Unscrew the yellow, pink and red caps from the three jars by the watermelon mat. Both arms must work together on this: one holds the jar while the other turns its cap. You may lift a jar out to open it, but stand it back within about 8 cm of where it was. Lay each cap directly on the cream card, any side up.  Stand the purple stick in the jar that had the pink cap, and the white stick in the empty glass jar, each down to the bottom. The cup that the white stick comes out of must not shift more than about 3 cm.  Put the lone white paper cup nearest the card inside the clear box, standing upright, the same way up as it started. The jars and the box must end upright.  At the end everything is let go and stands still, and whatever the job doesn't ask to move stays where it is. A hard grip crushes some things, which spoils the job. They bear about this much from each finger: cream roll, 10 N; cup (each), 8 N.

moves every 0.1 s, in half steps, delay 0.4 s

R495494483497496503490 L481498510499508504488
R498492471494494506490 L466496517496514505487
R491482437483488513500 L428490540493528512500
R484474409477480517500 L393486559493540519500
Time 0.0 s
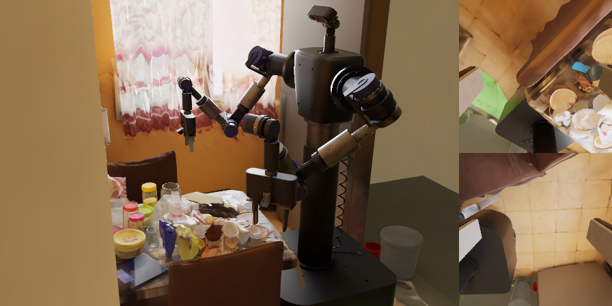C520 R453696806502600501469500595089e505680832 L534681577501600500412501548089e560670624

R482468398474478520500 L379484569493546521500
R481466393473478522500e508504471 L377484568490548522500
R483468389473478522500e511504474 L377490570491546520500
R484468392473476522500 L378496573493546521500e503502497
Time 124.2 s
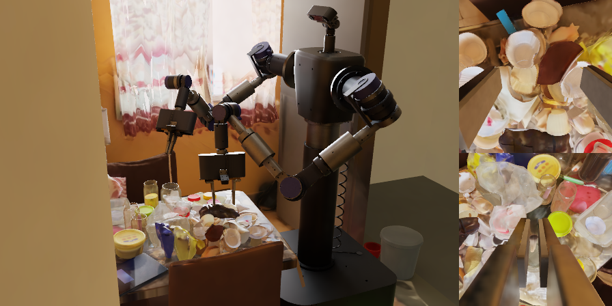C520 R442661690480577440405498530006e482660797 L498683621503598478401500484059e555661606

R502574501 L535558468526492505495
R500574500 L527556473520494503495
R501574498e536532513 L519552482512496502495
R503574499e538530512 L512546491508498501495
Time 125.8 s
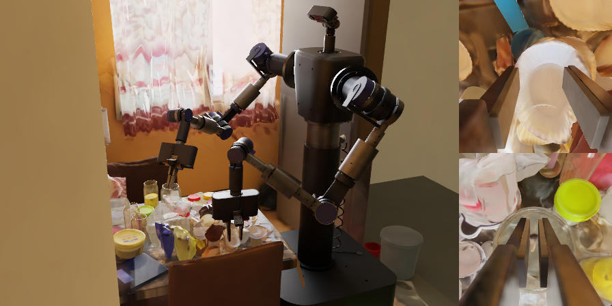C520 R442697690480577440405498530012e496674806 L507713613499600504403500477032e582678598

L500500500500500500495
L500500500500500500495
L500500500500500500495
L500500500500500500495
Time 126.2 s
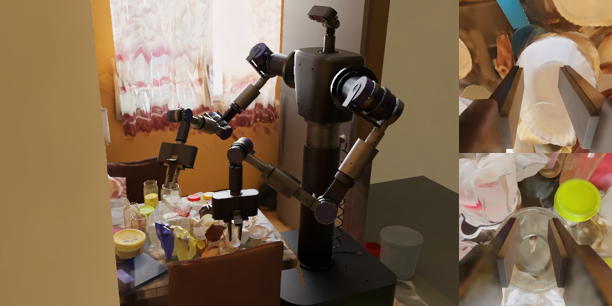C520 R442697690480577440405498530022e496674806 L507713614499600504403500477025e582678598

L500500500500500500495
L500500500500500500495
L500500500500500500495
L500500500500500500495
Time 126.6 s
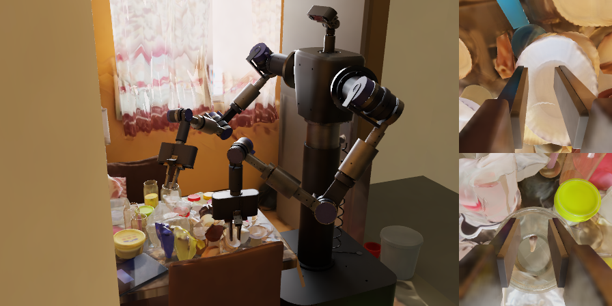C520 R442697690480577440405498530022e496674806 L507713614499600504403500477018e582678598

L500500500500500500495
L500500500500500500495
L500500500500500500495
hold
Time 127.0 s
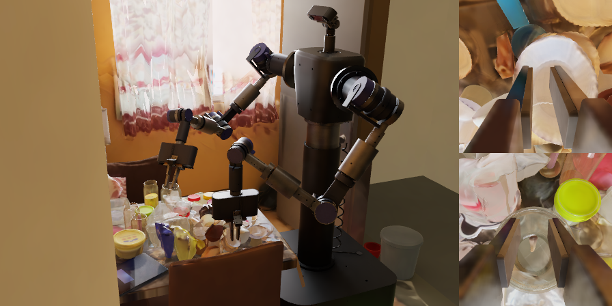C520 R442697690480577440405498530022e496674806 L507713614499600504403500477011e582678598

hold
hold
R500492500 L499498502
R500482500 L499498504
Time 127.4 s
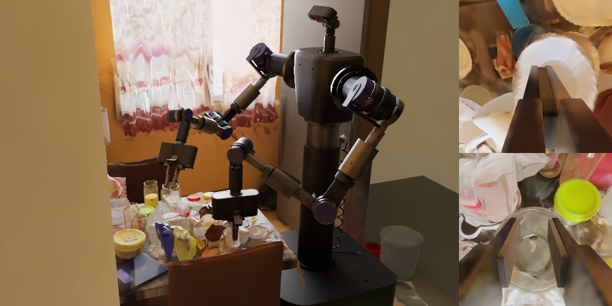C520 R442697690480577440405498530022e496674806 L507713614499600504403500477000e582678598

R500460500 L495498507
R500440500 L495498509
R507426522 L494498511
R512416543 L494496511
R514416554 L494496511
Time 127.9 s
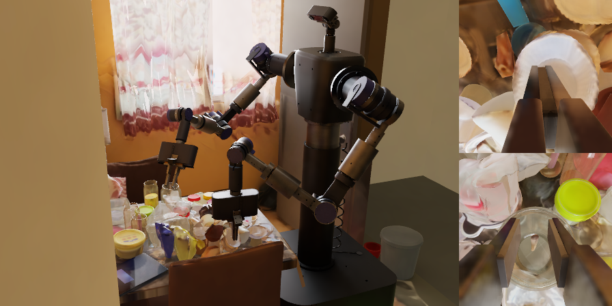C520 R442695690480578441405498530022e495673806 L507713614499600504403500477000e581678598

R518420557 L494496511
R513444541 L495496509
R508466526 L496498505
R502484511
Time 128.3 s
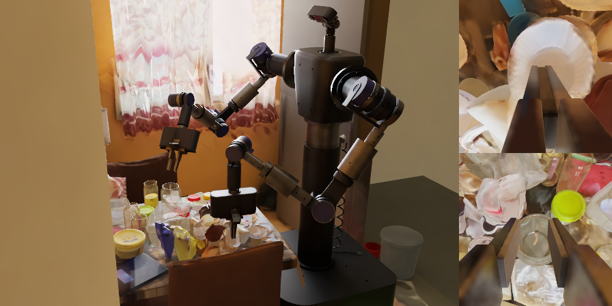C520 R445679696480578440405498530022e491670805 L506713617499600504403500477000e580678600

R499496502
hold
hold
L499500502
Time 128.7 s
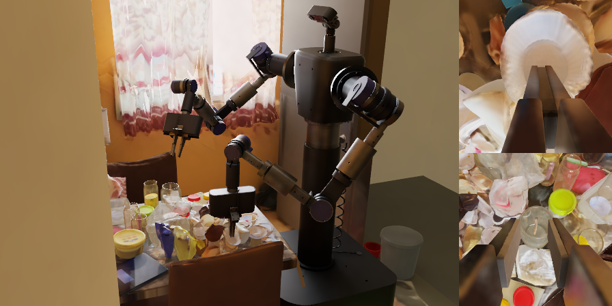C520 R448668703480578440405498530022e488668807 L505712618499600504403500477000e579678601

L501500504
L499500508
L496500511
L495500513
L495500515
L496500516
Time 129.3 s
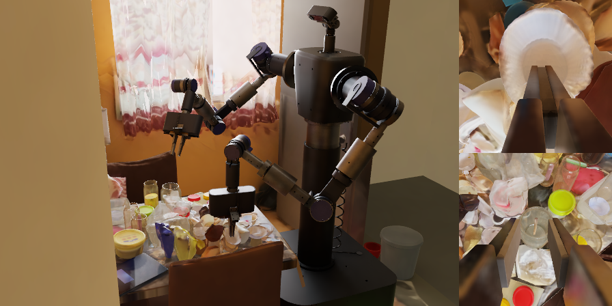C520 R448668704480578440405498530022e487668807 L505712619499600504403500477000e578678601

L497498514
L497500509
L498500506
hold
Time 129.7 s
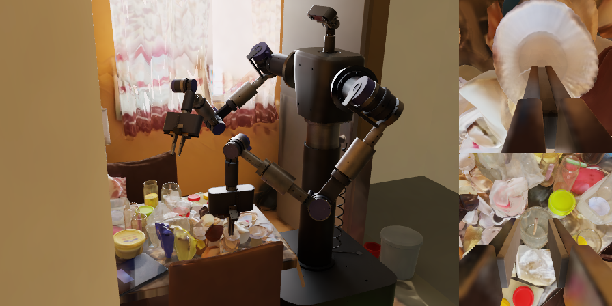C520 R448668704480578440405498530022e487668807 L504712622499600504403500477000e577677603

hold
hold
hold
L499500502
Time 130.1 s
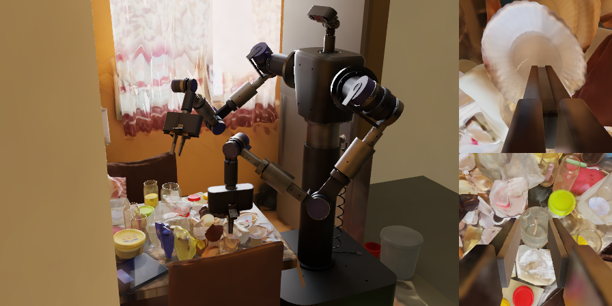C520 R448668704480578440405498530022e487668807 L503712623499600504403500477000e577677604

L499500504
L495500509
L493500512
L496500511
L497500508
L499492502
L500486500
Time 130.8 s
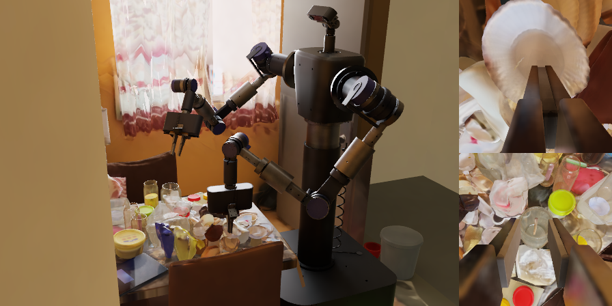C520 R448668704480578440405498530022e487668807 L503712625499600504403500477000e576677605

L498470499
L501458496
L491438490490502498540
L481420487478506496540
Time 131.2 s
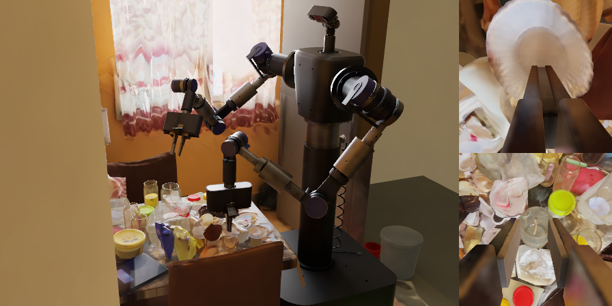C520 R448668704480578440405498530022e487668807 L502711626499600504403500477000e575677605

L471408485472508494540e418446526
L466404483469508493522e418436528
L474428489476506496507
L484456492484504498500
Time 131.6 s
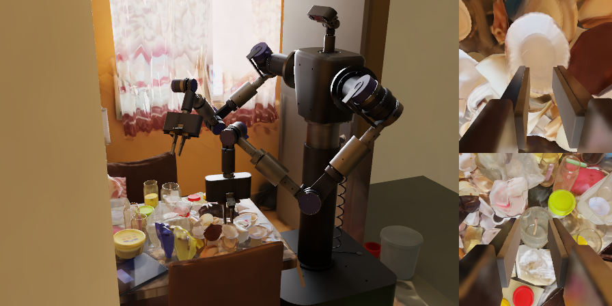C520 R448668704480578440405498530022e487668807 L501700624500600499402500478028e568672606

L492480497492502499500
L498494499
hold
hold
